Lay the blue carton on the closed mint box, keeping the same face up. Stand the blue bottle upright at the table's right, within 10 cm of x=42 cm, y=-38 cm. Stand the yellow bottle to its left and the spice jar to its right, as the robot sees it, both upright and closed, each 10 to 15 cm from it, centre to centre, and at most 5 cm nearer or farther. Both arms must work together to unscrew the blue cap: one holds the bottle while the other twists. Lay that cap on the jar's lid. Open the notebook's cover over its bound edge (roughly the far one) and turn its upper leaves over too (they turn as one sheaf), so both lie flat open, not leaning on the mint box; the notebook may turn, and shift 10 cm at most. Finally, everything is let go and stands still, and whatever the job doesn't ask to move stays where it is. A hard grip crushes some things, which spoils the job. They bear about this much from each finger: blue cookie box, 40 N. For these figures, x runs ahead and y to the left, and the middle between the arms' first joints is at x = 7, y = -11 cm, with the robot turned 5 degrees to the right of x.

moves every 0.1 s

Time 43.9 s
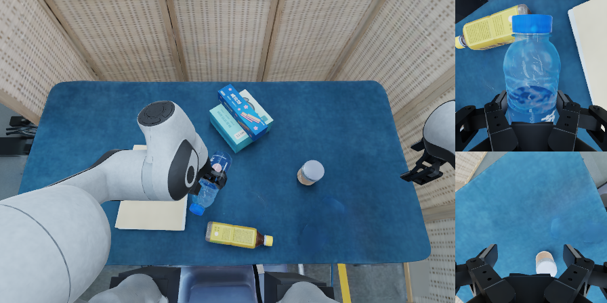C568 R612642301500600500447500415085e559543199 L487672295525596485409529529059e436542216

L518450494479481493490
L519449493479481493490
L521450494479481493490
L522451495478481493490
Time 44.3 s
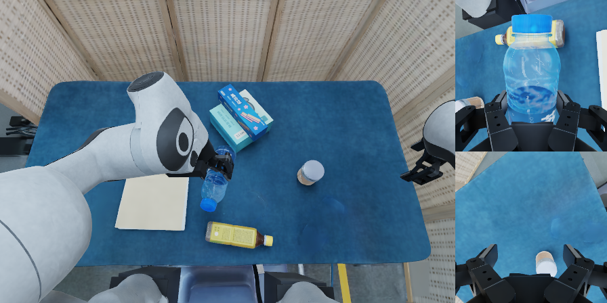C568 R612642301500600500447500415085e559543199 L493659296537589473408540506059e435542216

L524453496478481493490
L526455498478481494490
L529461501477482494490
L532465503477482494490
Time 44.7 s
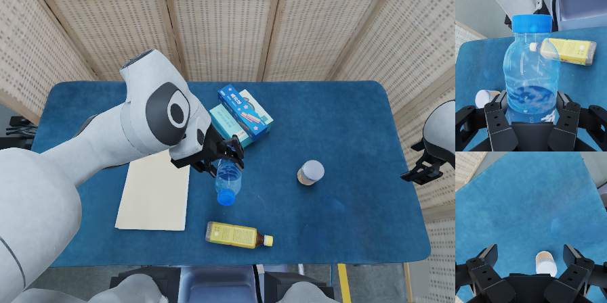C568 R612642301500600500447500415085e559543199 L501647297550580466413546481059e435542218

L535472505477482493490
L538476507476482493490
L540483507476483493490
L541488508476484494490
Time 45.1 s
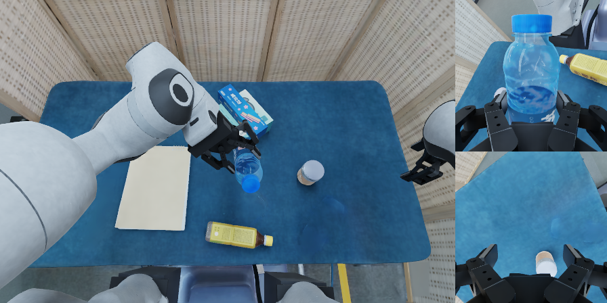C568 R612642301500600500447500415085e559543199 L512642300563567462424547456059e437543225

L542496508476484494490
L542501507476484494490
R495500501500502500480 L541508506476484493490
R491500501500505500480 L540513506477484493490
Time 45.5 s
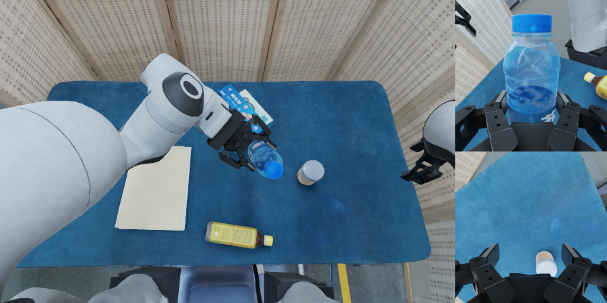C568 R612642301500600500447500415076e559543199 L524644304576553462438541434059e441545234

R478500503500512500484 L537519506478484494490
R467500505500518500494 L535523507478484494490
R456499505500522500500 L531528506479484494490
R451499504500525500500 L529530506479484494490
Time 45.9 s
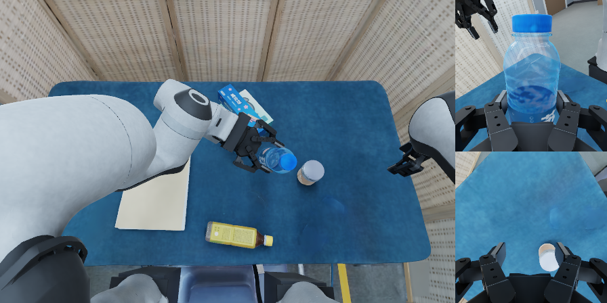C568 R604642303500600500435500424065e558543199 L533652307586538466454530417059e445549245

R449498502500527500500 L525533505479484494490
R450497501501528499500 L523534504479484494490
R451497502501528499500 L520536503479484494490
R453497503501528499500 L517537502480484494490
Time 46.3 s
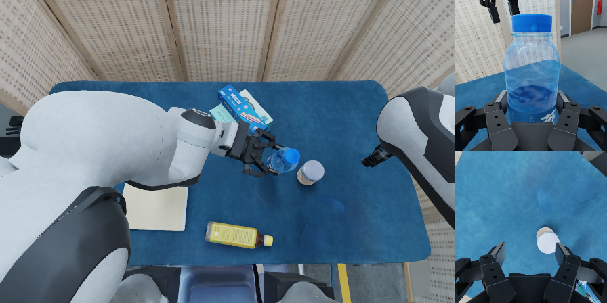C568 R590642306500600499418499443065e555543198 L539664309594526476472514405059e449555255

R453498503501528499500 L514534501483486494490
R454498504501529499500 L511530499486489494490
R454500502501529499500 L508521498491493495490
R454501501500529499500 L505513498494497496490
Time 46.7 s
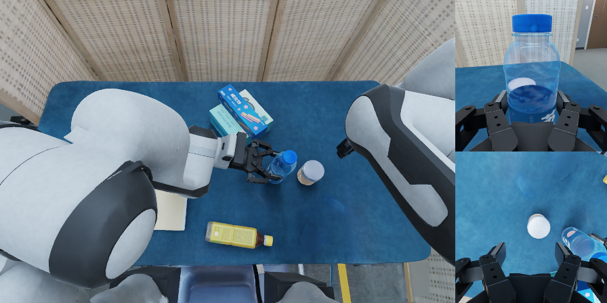C568 R576641309500600500406500467065e552543197 L541677309597521485485501401059e452561263

R454502499500528499500 L504505499497499496490
R454503498500528499500 L505500501499500496490
R454504497501529499500 L505498501500501496490
R455506495501529499500 L505497500500501496490
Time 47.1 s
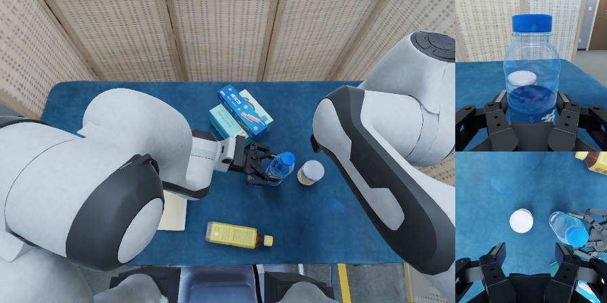C568 R562642311499600499400499493065e550543198 L541681309597521486486499401059e453563266

R457507494501528499500 L505497499500502496490
R462508494501526499500 L505496499500501496490
R471507495502521499500 L505495499500501496490
R477506496502518498500 L504495498500501496490
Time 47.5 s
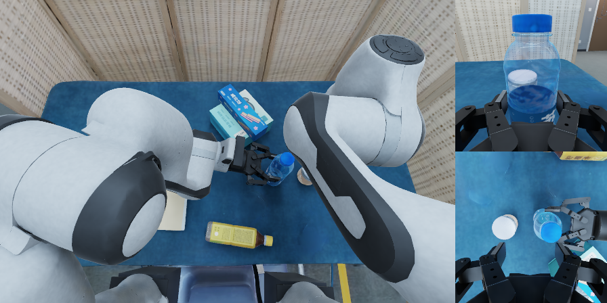C568 R550644310499600498401499515065e547544197 L541682310597520486486499401059e453564267

R482506497502516498500 L504496498500502497490
R484506498503515498500 L504496498500502497490
R486506498503513499500 L504496498500502497490
R489506499503511499500 L504497498501502497490
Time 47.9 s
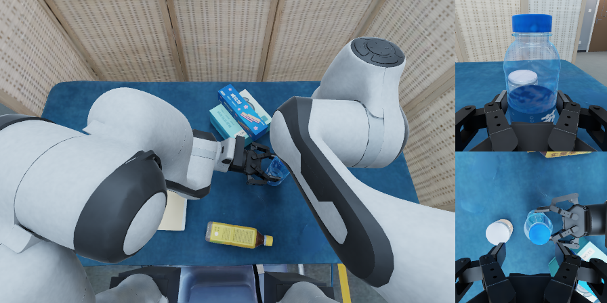C568 R545645310499600498403500526065e546544197 L541682310597519486486499401059e453565268

R492505498503509499500 L504497497
R493505499503508498500e486503494 L503497498
R493505499502508498500e484504494 L502496498
R493505499502509498500 L502496498
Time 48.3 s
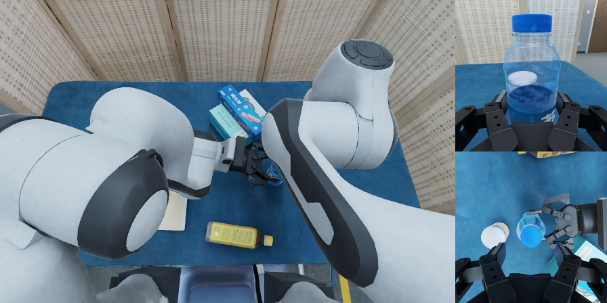C568 R541646310498600497405499531065e545544198 L542682310597518486486500401059e454565268

R497503499503508498500 L501496498
R501502500503506498500 L501496498
R504501500503505498500 L500497499
R505501500503504498500 L500497499
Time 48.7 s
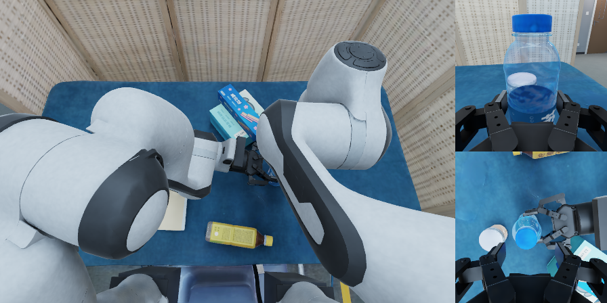C568 R540647310498600497406499534065e544544198 L542682309597517485485500401059e454566268

R505501499503504498500 L499498499
R505501499503504498500 L499498499
R504501498502503498500
R503501498501502498500
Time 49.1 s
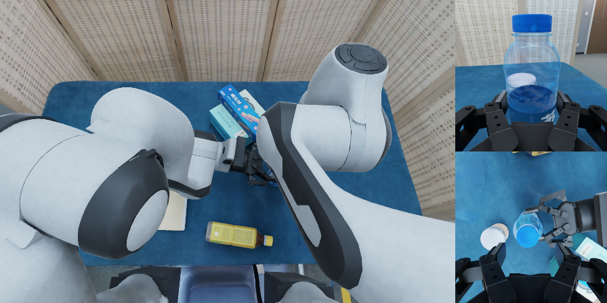C568 R541647310500600499407500536065e542544197 L542681309597517485485500401059e454566268

R502500498
Re494502498
hold
hold
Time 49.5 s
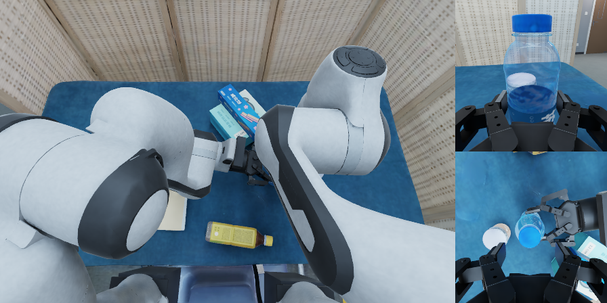C568 R541647309501600500407501538065e541545196 L542681309597517485485500401059e454565268

hold
hold
hold
hold
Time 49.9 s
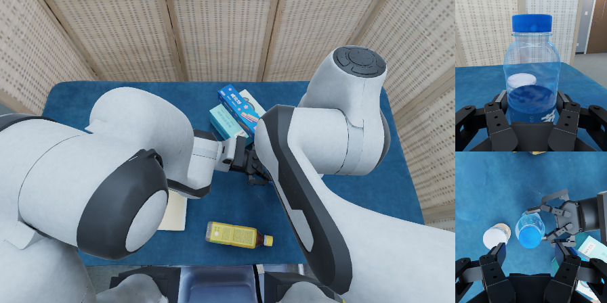C568 R541647309501600500407501538065e541545196 L542681309597517485485501401059e454565268

hold
hold
hold
R500505500
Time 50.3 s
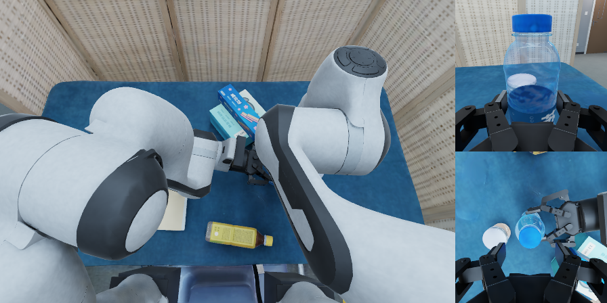C568 R541647309501600500407501537065e541545196 L542681309597517485485501401059e454565268

R500510500
R500518500
R500523500
R500525501e495499512
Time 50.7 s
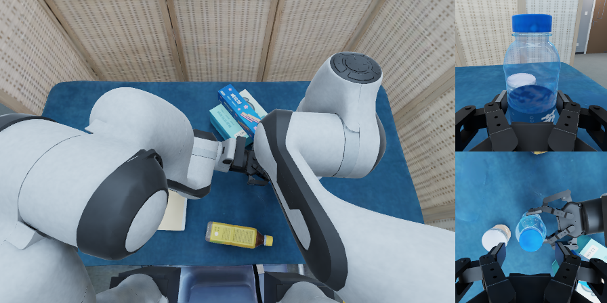C568 R541650309501600499407501537065e540545197 L542681309597517485485501401059e454565268

R500520502e493500510
R501516502
R501513503
R500513503
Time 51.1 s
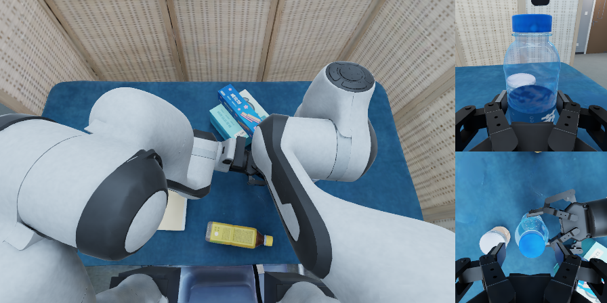C568 R542654309501600499407501537065e538545199 L542681309597517485485500401059e453565268

R499513503
R499512503e496500507
R499511503e494501507
R499511503
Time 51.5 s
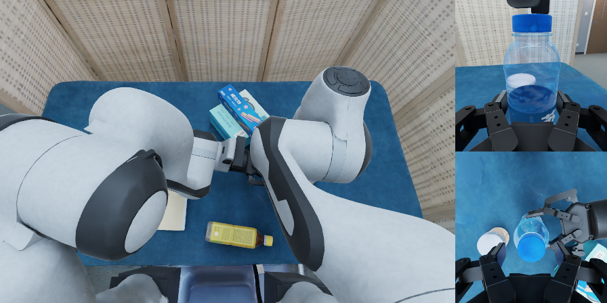C568 R542657309501600499407501537065e537545200 L542681309597517485485500401059e453565268

R500508503
R499506502
R499504502
R499504503
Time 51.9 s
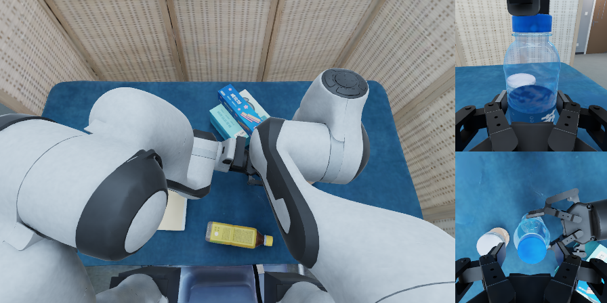C568 R542658309501600499407501537065e536545201 L542681309597517485485500401059e453565268

R499504503501500501460
R499504503501500501460
R499504502501500501460
R499503501500500501460
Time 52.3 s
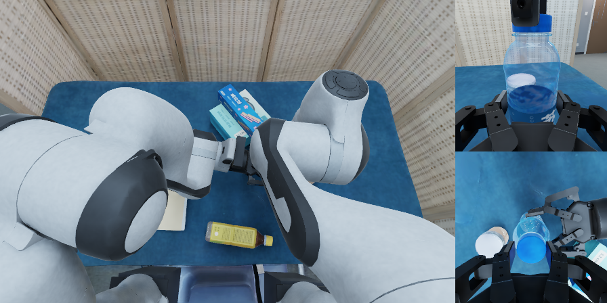C568 R542659309500600500407500537039e537545201 L542681309597517485485500401059e453565268

R499502501500500500460
R499502500500500500463
R499501500500500500463
R499501500500500500463
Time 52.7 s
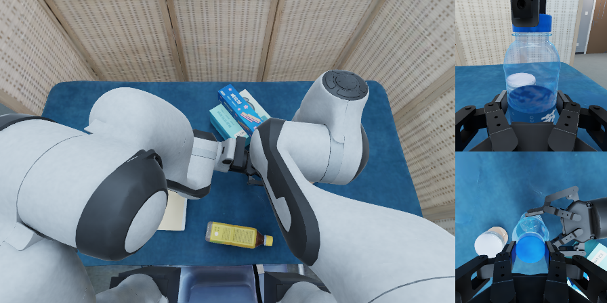C568 R542659309500600500407500537037e537545201 L542681309597517485485500401059e453565268

R500501500500477500490
R500501500500454500490
R500501500500436500490
R500501499500428500490
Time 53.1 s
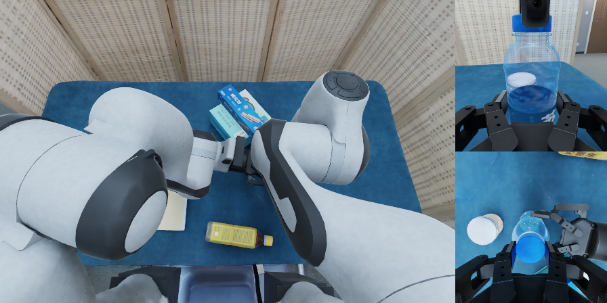C568 R541659309499600500400499494037e539545202 L541681309597518485485500401059e453565268

R500501499500425499490
R501501499500423499490
R501500499500423499490
R501500499500422499490 L502499500
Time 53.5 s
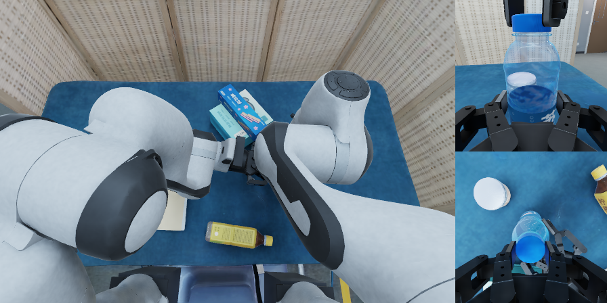C568 R541659309499600500434500425037e544543202 L541681309597518485485500401059e453565268

R501500499500422499490 L502499500
R501500499500422499490
R501501499500422499490 L502499500
R501502499500422498490 L502498499
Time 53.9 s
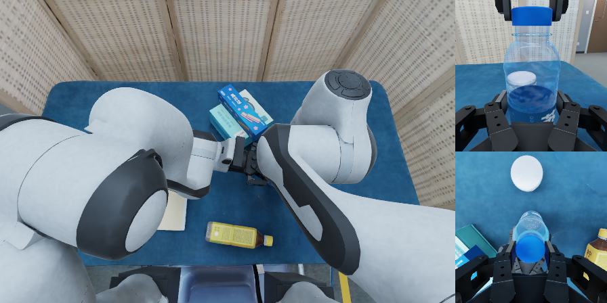C568 R541658309499600501507501400037e548543202 L541682309597518485485500401059e453565268

R501504499500422498490 L502497499
R501504499500422499490 L502497500
R501504499500422499490 L502497500
R501504499500422499490 L502497500
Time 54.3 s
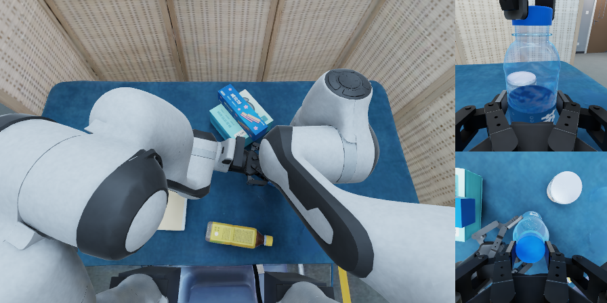C568 R541658309499600500576501435037e551543202 L541682309597518485485500401059e453565268

R501505499500422498490 L502498500
R501505499500422498490 L502498500
R501506499500422499490 L502498499
R500505499500422499490
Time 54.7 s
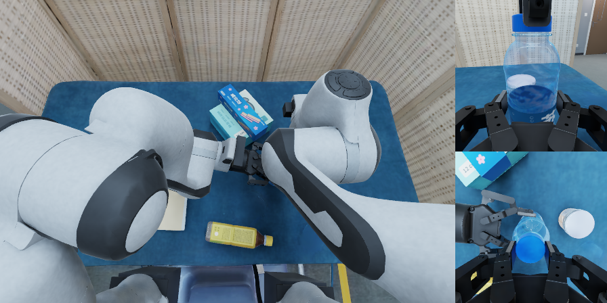C568 R542658309499600500600501510037e554542203 L542681309597517485485500401059e454565268

R500503500500422499490 L499502500
R500504500500421499490
R500504500500421499490
R500505500500422499490 L500498500
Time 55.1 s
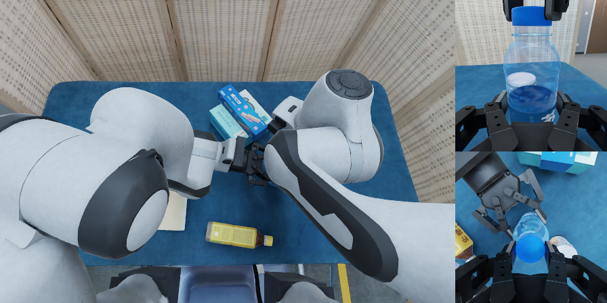C568 R542658309499600500562501578037e557542203 L542682309597517485485500401059e454565268

R500505500500422498490
R500505500500422498490e517500507
R500503500500445499490e514500505
R500501499499467499490 L500498500
